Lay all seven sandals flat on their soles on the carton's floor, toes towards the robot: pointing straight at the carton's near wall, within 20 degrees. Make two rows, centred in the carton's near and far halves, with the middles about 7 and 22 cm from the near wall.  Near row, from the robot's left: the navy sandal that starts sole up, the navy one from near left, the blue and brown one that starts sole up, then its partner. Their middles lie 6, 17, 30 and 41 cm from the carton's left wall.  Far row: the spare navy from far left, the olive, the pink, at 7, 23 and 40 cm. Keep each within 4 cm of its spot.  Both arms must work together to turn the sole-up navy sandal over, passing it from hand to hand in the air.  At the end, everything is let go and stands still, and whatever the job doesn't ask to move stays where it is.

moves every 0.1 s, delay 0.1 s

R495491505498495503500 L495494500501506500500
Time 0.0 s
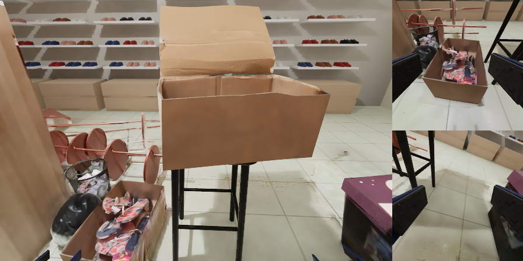C525 R599641337500536593595471511086e618625198 L402641338501535594600500499086e395625195 E500524

R490483510495491507500 L489485501502512501500
R489480511494490507500 L487482501501513502500
R490480511493490506500 L487482500500512502500
R490480509493491506500 L488480501500511502500
R491479508492491506500e530494543 L488479501499511502500
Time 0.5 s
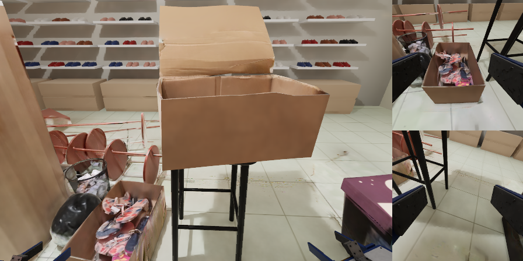C525 R593630342479544587595486529087e636623215 L396632338521535592597502477086e364610197 E500524

R492479507491493505500 L487477502497509502500e440443518
R492479507491494505500 L488476503495507502500
R494479505490495504500 L489473504493506501500
R495479502489497504500 L487470504492504501500
R496478501488498503500 L489467506491502501500
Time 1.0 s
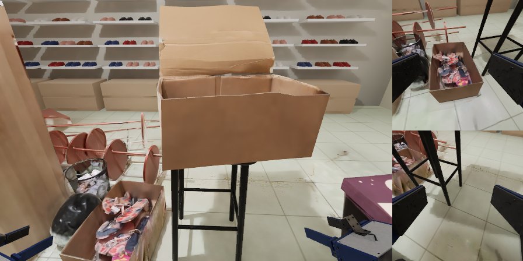C525 R589619345466557575592502540087e650615239 L388618339530544584594501466086e339581207 E500524

R497478500488499503500 L491470505488501498500
R498478498487500502500 L491463506486499498500
R499478498486501502500 L493461505483498497500e489501538
R501475498487502501500 L496456506484498497500
R502476496486502501500 L496460506484497498500
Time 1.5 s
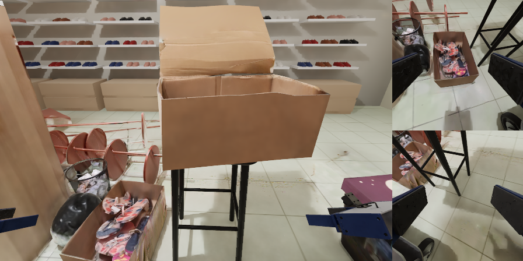C525 R587608344463572559592517536087e659595262 L382602342529566570595490469086e332567227 E500524

R502475496487503501500 L496460507483496499500
R502475497487503500500 L497460507483496499500
R502473497487502500500 L499459507484497500500
R502473497488503500500 L501460507484497501500
R502473498489502500500 L503462506484496502500
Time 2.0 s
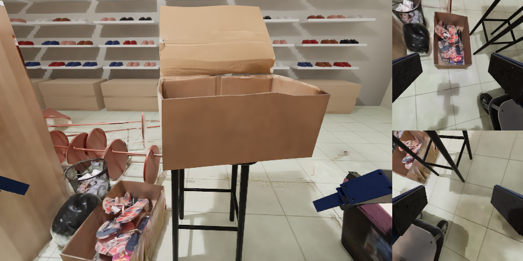C525 R589595341465585540593526525087e657578280 L380581346525585547597481482086e335561262 E500524

R503472498489502500500 L504464505484496502500
R503472499490501499500 L506466504485497502500
R504472500491500498500 L508469503486497503500e529454532
R503472501492499498500 L510472502486498505500e531455527
R503471502493499498500 L512472502487498505500
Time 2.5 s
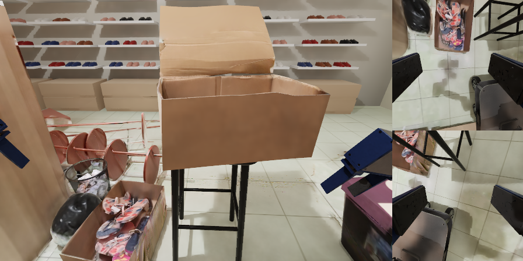C525 R591581341467591524594529518087e647566294 L383566348518596520598483494086e350540285 E500524

R504471504493499497500 L514475501488498506500
R504470505494498497500 L515477500488499506500
R503470505495497497500 L515479500488499507500
R504470505495497496500 L515480499488498507500
R502468499499493498500 L511469500494499504500
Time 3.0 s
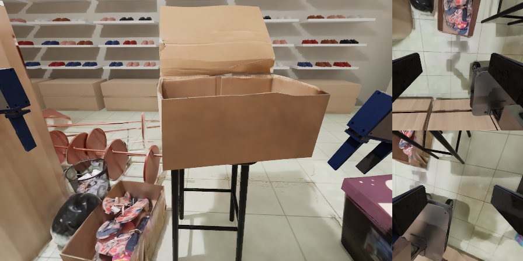C525 R593565344472595513595525519087e638550301 L391555348506600496600494500086e374522297 E500524

R499469493503489500500e498472495 L506459500
R497469492504488500500e504470492 L504456499
R496469492504488500500 L506458498503499501500
R498480495502494500500 L505472500500499500500
R496481495502494500500 L503471500
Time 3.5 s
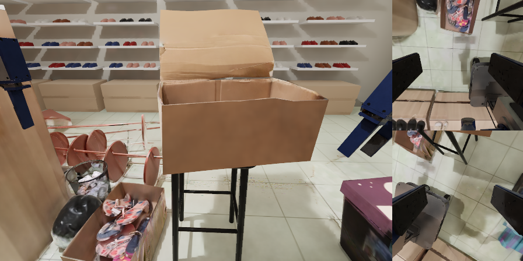C525 R591556341470594514590523537087e636542301 L393541350504600497600496499086e396512303 E500524

R494472493503489500500 L505461498503500500500
R496480495502493500500e509477494 L503471500499500500500
R494481495502494500500e509476494 L505472499499500500500e503461491
R496485496502495500500 L504477500498500499500e501464493
R495480495502493500500 L505470501e506461492
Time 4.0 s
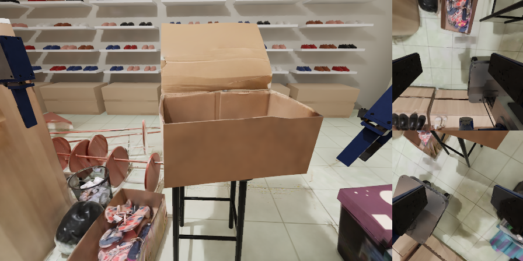C524 R589557340468594514583520552087e641543303 L396539348504600497600496501086e400509300 E500524

R490472493503489500500 L509461499502500500500e514454488
R493481496502493500500 L505471500499500500500e512461493
R493481495502493500500 L506472499500500500500e514461493
R495485496502495500500 L505477501498500500500e513466497
R491481495502494500500 L509468501e513464495
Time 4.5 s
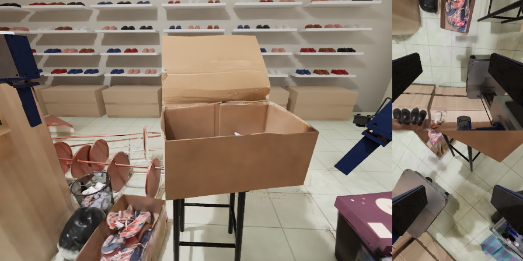C524 R584564336466593514575518564087e641550301 L400542348504600497600496501086e403510298 E500524

R485472493503490500500 L514460498503500499500e517461492
R490480496502493500500 L508471500499500499500e514470500
R489480496502493500500 L509471499500500500500e513468498
R492485496502494500500 L507477500498500500500e510475503
R489481495502493500500 L510472499500500500500e509471499
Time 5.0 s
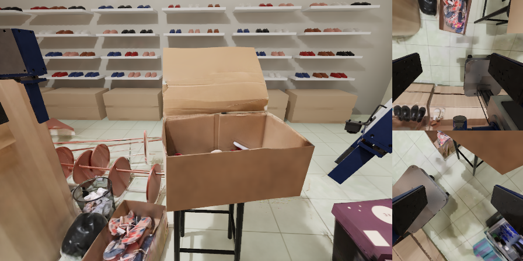C525 R576562334464592514566514574087e637548302 L402536349504600498600496500086e405504299 E500524

R492485496501495500500 L507478500499500500500
R487480495502493500500 L511472499500501500500
R490485497502495500500 L509478500499500500500
R486481496503493500500 L512472499501500500500
R490485496501494500500 L508478499500500500500
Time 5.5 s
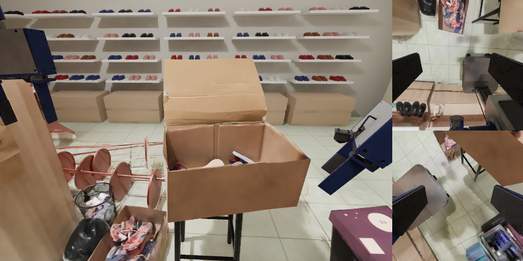C525 R570569332463592514557511581087e637554304 L408540348504600496600496501086e409506298 E500524

R485480495502493500500 L512473499501500499500
R489486496502495499500 L510478499499500499500
R485481495502493500500 L513473499501500500500
R489485497501495500500 L510478500500500500500
R483481496502493500500 L514474498500501500500
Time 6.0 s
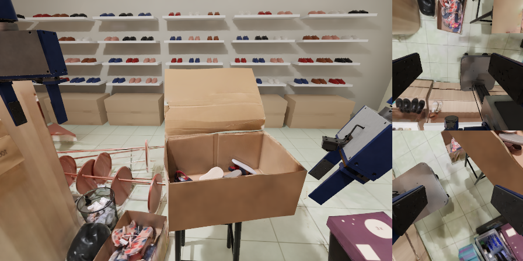C525 R562571330460591513547508588087e633556306 L413539348504600498600496501086e411506298 E500524

R488485496502494500500 L511477499500500500500
R483480495503493500500 L514473499501500500500
R487485497501495499500 L510478500500500500500
R482481495502493500500 L515474499500500500500
R486486496502495500500 L512476499500500500500
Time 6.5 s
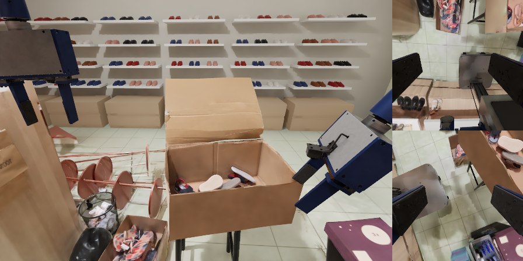C525 R552573331460591512538504593087e627557311 L419538352504600497600496501086e414505302 E500524

R481481496502493500500 L516472499501500500500
R486485497501494499500 L512478499499500500500
R496493498 L504490500
R501498500 L500494500
L500498499
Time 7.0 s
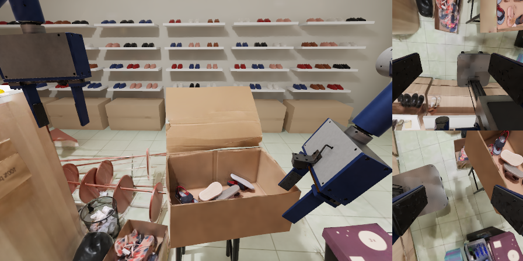C524 R545575329459590512531502595087e623558311 L423539353504600496600496499086e415505302 E500529

L500498499
L500497499
L500498500
hold
E500693
E500693
E500647
E500577
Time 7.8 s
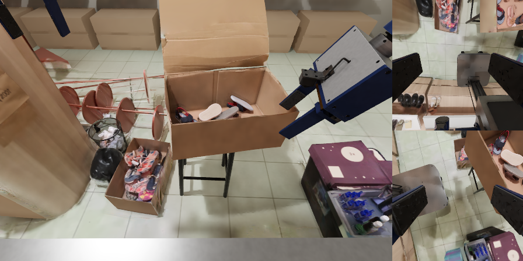C548 R548573326459590511530502596087e626556310 L425537347504600496600496501086e418503297 E500551

E500519
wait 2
B504498501
B508495502
B512492503
B515490503
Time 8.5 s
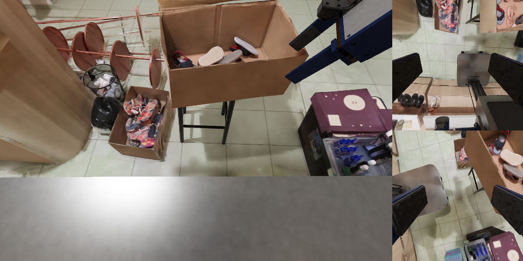C562 R549567325458590510529502596087e627550310 L426531345504600496600496502086e419497295 E500563

B516490504
B517490504
B517490504
B517490504
B516490504
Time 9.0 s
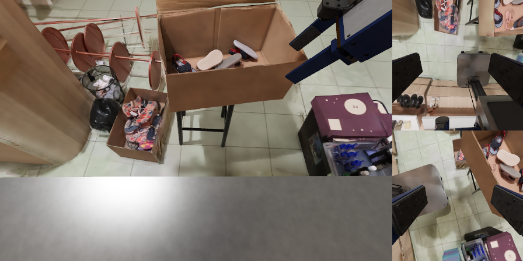C563 R547569323459590511530502595087e625552307 L424532345504600496600496501086e417499295 E500563

B516489504
B516489504
B516489504
B516490504
B516490504
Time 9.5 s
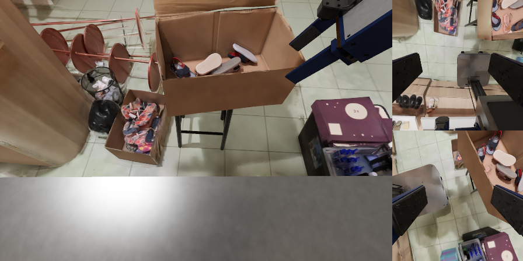C563 R551568326458590510527502596087e630550312 L428531345504600497600496503086e422497294 E500563

B516490504
B517490504
B517490504
B517490504
B516489504
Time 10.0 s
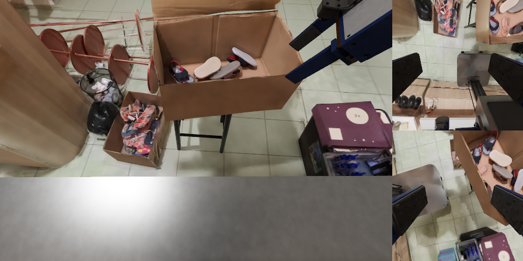C563 R551566327459590511529502596087e629549312 L428529348504600496600496502086e421496298 E500563

B516489504
B516489504
B516490504
B516490504
B516490504
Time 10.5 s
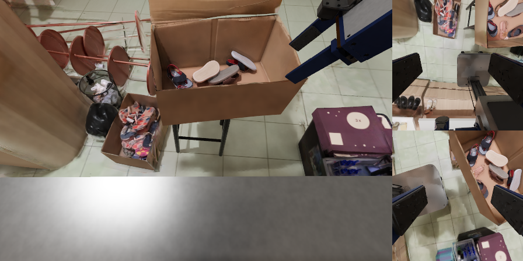C563 R546569324459590512532502595087e624551306 L424532349504600496600496498086e415498299 E500563

B516490504
B517490504
B517490504
B517489504
B516489504
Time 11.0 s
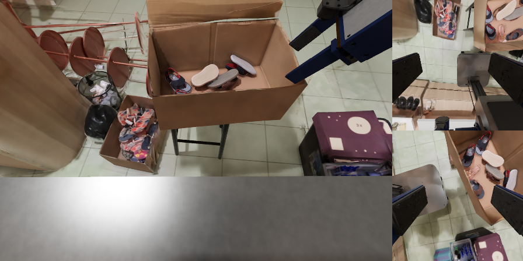C563 R552570323459590511530502595087e630552307 L429533345504600496600496501086e422499294 E500563

B516489504
B516490504
B516490504
B516490504
B516490504
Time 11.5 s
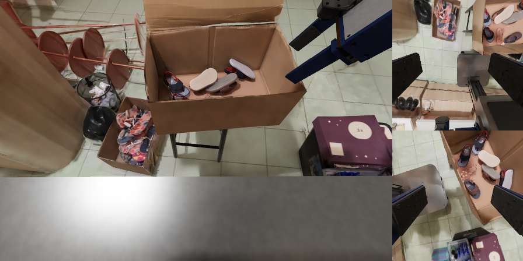C564 R549571323459590511530502595087e626553307 L426534345504600496600496501086e418500295 E500563

B516490504
B517490504
B517489504
B517489504
B516489504
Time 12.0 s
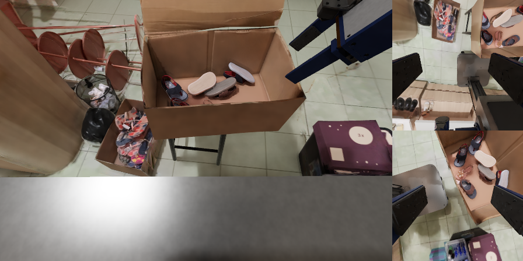C563 R547567327459590511529502596087e625550312 L424531348504600496600496502086e417497298 E500563

B516489504
B516490504
B516490504
B516490504
B516490504
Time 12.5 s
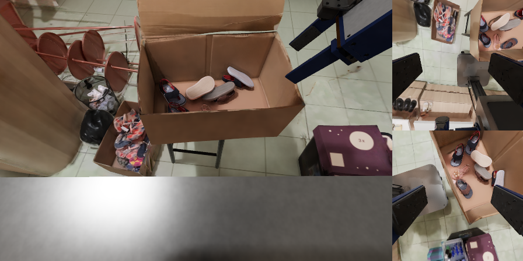C563 R550569325459590510529502596087e628552310 L427533345504600496600496502086e420499295 E500563

B516490504
B517490504
B517489504
B517489504
B516489504
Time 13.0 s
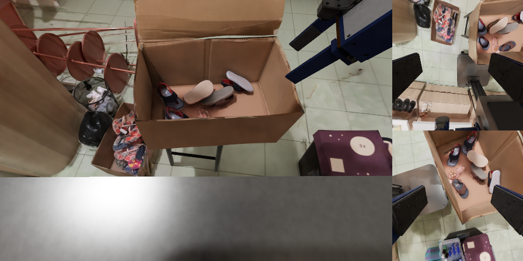C563 R548569324459590511529502596087e626551309 L425532346504600496600496502086e418498295 E500563

B516490504
B516490504
B516490504
B516490504
B516489504
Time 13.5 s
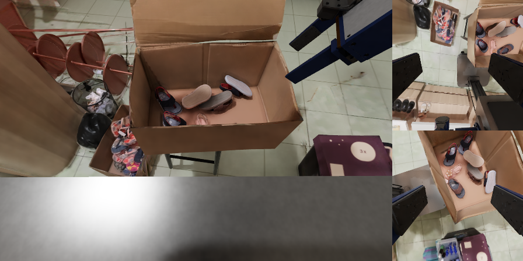C564 R549569322459590510528502596087e627551307 L426532342504600496600496502086e419498291 E500563

B516489504
B516489504
B517490504
B517490504
B517490504
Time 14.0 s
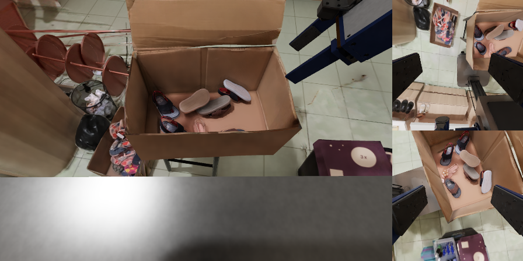C563 R545568326459590511530502595087e623551310 L422531348504600496600496501086e415497297 E500563

B516490504
B516489504
B516489504
B516489504
B516490504
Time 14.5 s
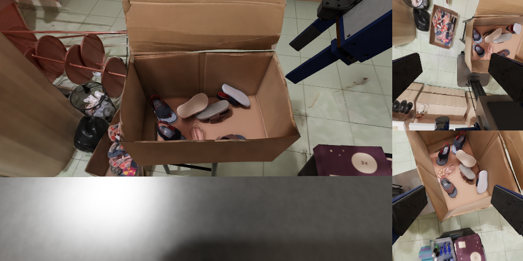C563 R549569322459590511529502596087e626551307 L425532343504600496600496502086e418498292 E500563

B516490504
B516490504
B516490504
B516489504
B516489504
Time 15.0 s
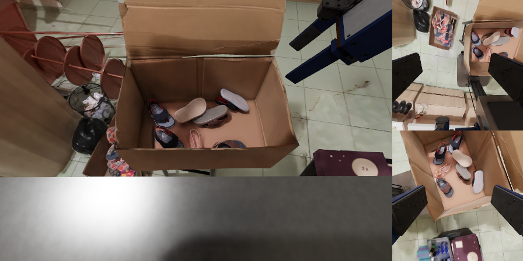C563 R552568326459590511529502596087e630551311 L429532346504600496600496502086e422498296 E500563

B516489504
B517490504
B517490504
B517490504
B516490504
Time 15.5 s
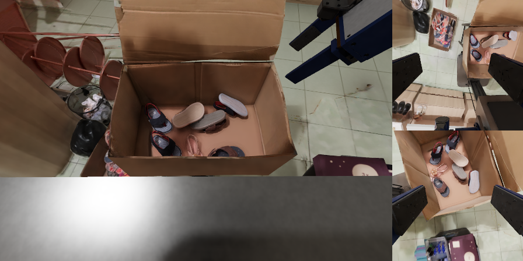C563 R547569323459590511530502595087e625552307 L424533345504600496600496501086e416499295 E500563

B512492503
B507495502
hold
hold
hold
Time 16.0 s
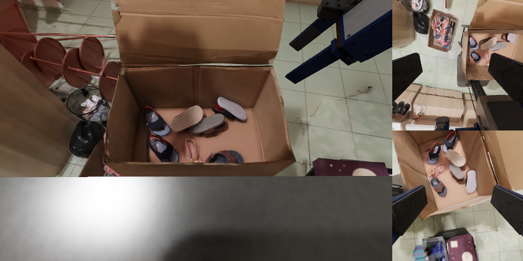C563 R545568321459590511529502596087e622551306 L422531342504600496600496501086e415497292 E500563

hold
R497503499e499501500
R490512498498496499500e494504503
R481524495495491496500e486506506
R473536492493488494500e478508508
R468546488492485493500e473511509
R467555483492483492500e469513508
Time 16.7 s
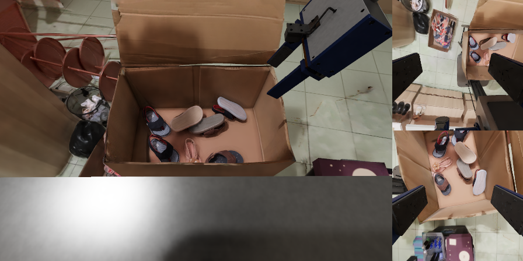C563 R534584317466594495512509599087e614555308 L422531342504600496600496501086e415497292 E500563

R469562479493481490500e466514507
R473567477494480489500e464513506
R478569475495480488500e463512504
R486567475497480488500e464511502
R492561477498481489500e467510501
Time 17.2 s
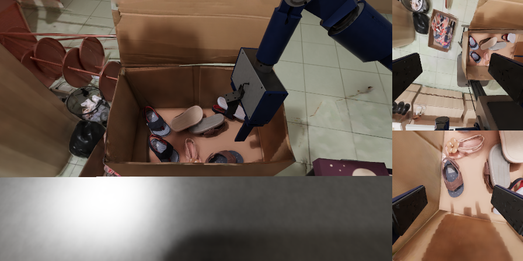C563 R522620305492597478479520596087e597561311 L422531342504600496600496501086e415497292 E500563

R497554481499483490500e470508499
R499543486500485492500e475506499
R502531491501489494500e482504499
R502518495501494497500e490503499
R500506498e496501499
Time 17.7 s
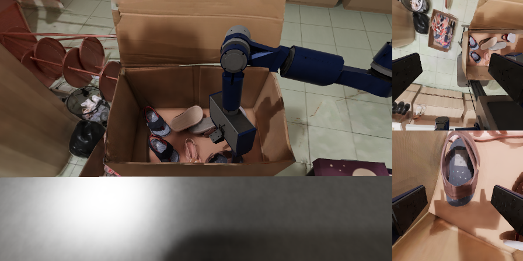C563 R522640299510597478460524588087e585565311 L422531342504600496600496501086e415497292 E500563

hold
hold
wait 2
R500505499500500499493
R500511499500499499493
R500513498
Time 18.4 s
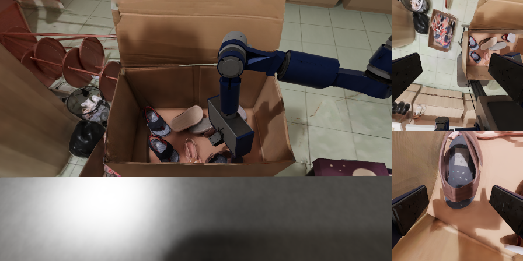C563 R521643298511597478459524588081e584566310 L422531342504600496600496501086e415497292 E500563

R500510498
R500509498
R501512498
R502513497
R501510498
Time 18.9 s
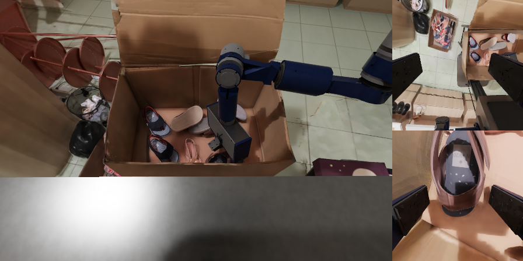C563 R522649297511597478459524588081e584569309 L422531342504600496600496501086e415497292 E500563

R501510498
R501512497
R501508497
R501503499500500500460
R500500500500500500460
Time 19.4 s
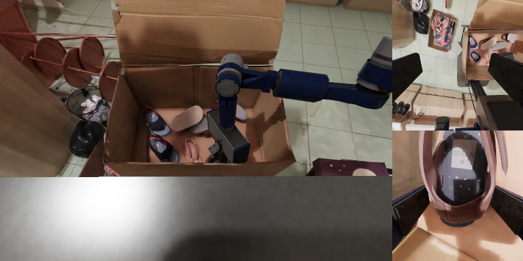C563 R522654296511597478459524588066e584572309 L422531342504600496600496501086e415497292 E500563

R500500500500500500460
R500500500500500500460
R500499500500500500460
R504478507502508499490
R507458515504516498490
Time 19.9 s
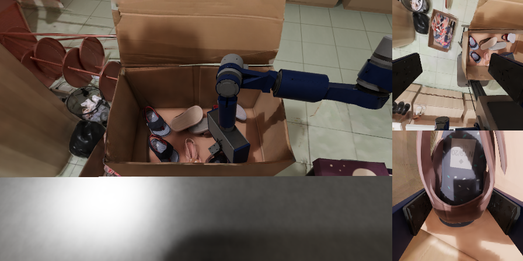C563 R523651297510597479464524590066e585571309 L422531342504600496600496501086e415497292 E500563

R507471511504518497490
R508491503504517497490
R508497501504516497490
R508498501504516497490
R505498501502509498490
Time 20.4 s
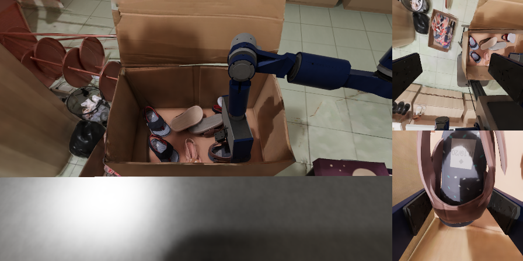C563 R526643300509598483496518598066e590565311 L422531342504600496600496501086e415497292 E500563

R504498501502508499490
R505498501503512498490
R505498501502510498490
R504498500502509499490
R504498500502510499490
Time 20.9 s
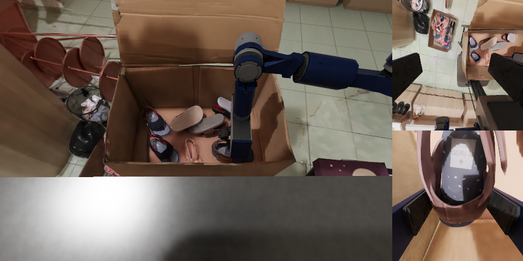C563 R529642300509598485514514598066e592565311 L422531342504600496600496501086e415497292 E500563

R504499501502509498490
R504499501502507498490
R504498500502507499490
R504498500502508499490
R504499501502509498490
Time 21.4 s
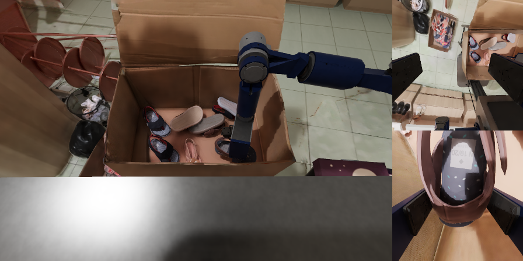C563 R531641300509599487530510595066e594564311 L422531342504600496600496501086e415497292 E500563

R504499501502509498490
R502499500501505499490
R502499500502506499490
R504498501503511498490
R504498501503511498490
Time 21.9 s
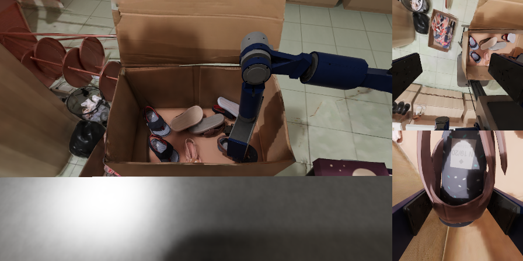C563 R533641301510599489545505589066e595564311 L422531342504600496600496501086e415497292 E500563

R503499500503513498490
R502499500504516498490
R501499500504516497490
R501499500504516497490
R500500500504517497490
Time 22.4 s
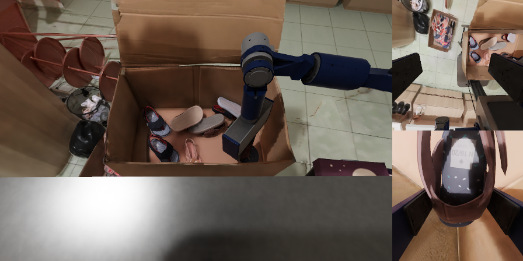C563 R534640301512599493570497572065e595564311 L422531342504600496600496501086e415497292 E500563

R500500501504517497490
R500499500504517497490
R500499500504517497490
R500500500504517497490
R500500500504517497490
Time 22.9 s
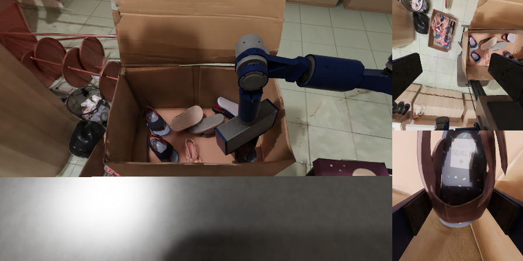C563 R534640302516599495589487544065e592564311 L422531342504600496600496501086e415497292 E500563

R500500500504516497490
R500499500504516497490
R500499500504516497490
R500500500503515498490
R500500500502508499490
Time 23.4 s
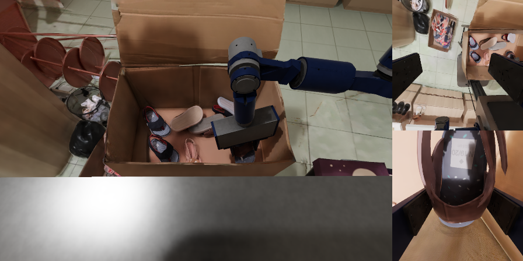C563 R534640302520598496597480514065e589565311 L422531342504600496600496501086e415497292 E500563

hold
hold
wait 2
R503504497
R506509495501500500490
R507510495502500499490
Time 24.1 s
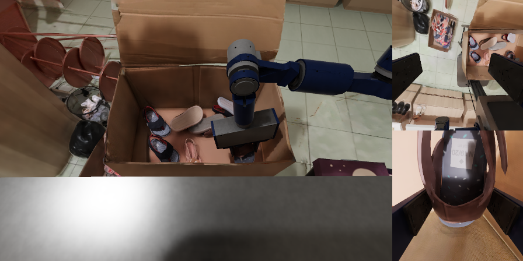C563 R535642300521598498597480512065e589567310 L422531342504600496600496501086e415497292 E500563

R505507497
R503508498
R503512498
R503513498501500500490
R503511498
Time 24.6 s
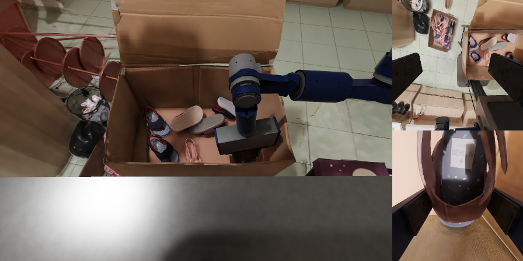C563 R538648299522598499597479512065e590569310 L422531342504600496600496501086e415497292 E500563

R502507499
R500504500
R500501500500499500521
R500500500500499500521
R500500500500500500512
